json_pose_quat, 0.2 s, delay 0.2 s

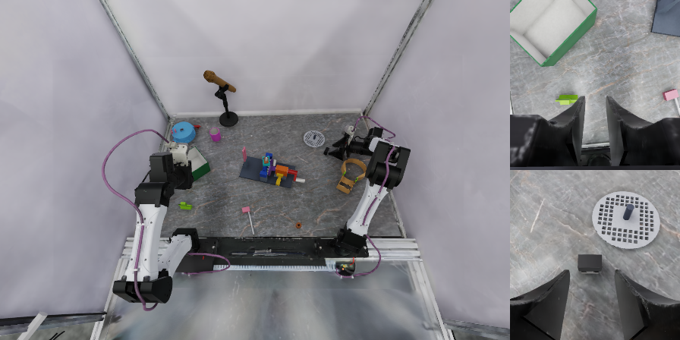R 469 -334 52, 45 83 -33, 88 -47 2, 52. L 216 294 236, 71 -7 -70, -10 -99 -1, 22. Camera -173 0 971, 50 5 -87, 1 -100 -5
{"right": {"position": [0.469, -0.334, 0.052], "rotation": [0.290, -0.696, -0.426, -0.500], "gripper": 0.052}, "left": {"position": [0.216, 0.294, 0.236], "rotation": [0.016, 0.922, -0.048, 0.384], "gripper": 0.022}}

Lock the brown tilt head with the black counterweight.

{"right": {"position": [0.473, -0.320, 0.033], "rotation": [0.292, -0.711, -0.420, -0.483]}, "left": {"rotation": [0.017, 0.922, -0.048, 0.384]}}
